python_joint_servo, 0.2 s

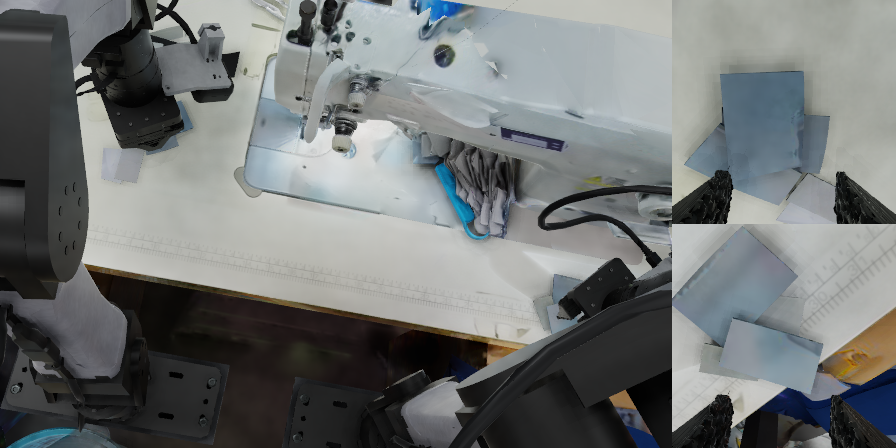R joints -53 88 50 -53 0 -9, 140 -329 48, -2 2 -100, -71 -71 0, 49. L joints 8 101 60 -51 -1 64, 281 181 32, -3 0 -100, -84 -55 3, 52. Camera -3 -2 708, 30 -7 -95, 17 -98 12
right.servo_j([-0.929, 1.541, 0.878, -0.931, -0.002, -0.162])
right.gripper.move(0.049)
left.servo_j([0.140, 1.754, 1.040, -0.886, -0.009, 1.122])
left.gripper.move(0.052)

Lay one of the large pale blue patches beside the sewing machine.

right.servo_j([-0.937, 1.496, 0.867, -0.918, -0.019, -0.380])
right.gripper.move(0.048)
left.servo_j([0.146, 1.771, 1.019, -0.815, -0.004, 1.128])
